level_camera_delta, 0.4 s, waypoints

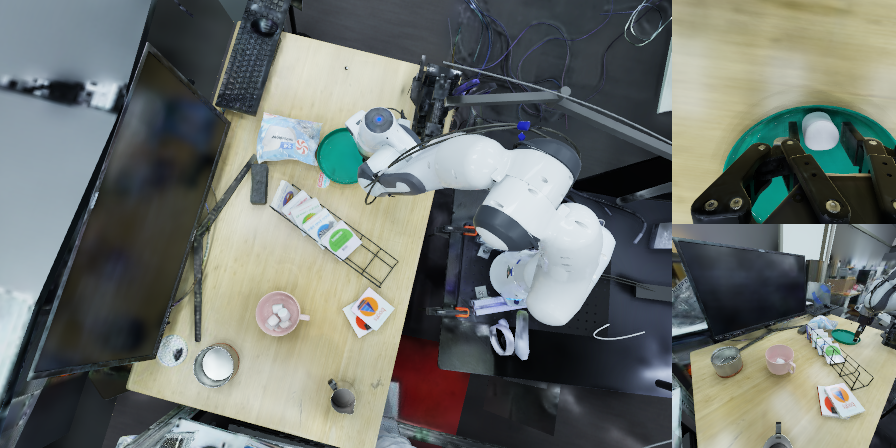R 103 1378 392, 0 100 1, -13 1 -99, 43. Camera 1406, 0 99 13, 100 0 0

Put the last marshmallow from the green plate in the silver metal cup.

R500500500500500500481
